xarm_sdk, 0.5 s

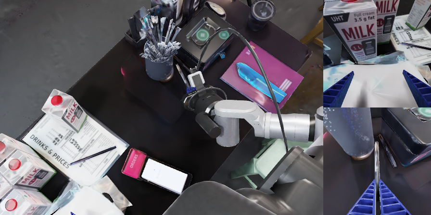R 368 -400 39, 71 -28 -65, -37 -93 0, 9. L 343 214 112, 79 -14 -59, -15 -99 3, 103. Camera 156 -31 1038, 22 -23 -95, -73 -69 0
right.set_servo_cartesian([367.8, -400.0, 39.3, -179.8, -49.6, -21.7])
right.set_gripper_position(78)
left.set_servo_cartesian([343.0, 213.7, 111.7, 177.3, -53.7, -6.5])
left.set_gripper_position(850)

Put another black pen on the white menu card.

right.set_servo_cartesian([323.6, -363.7, 67.0, -179.5, -49.6, -12.7])
right.set_gripper_position(0)
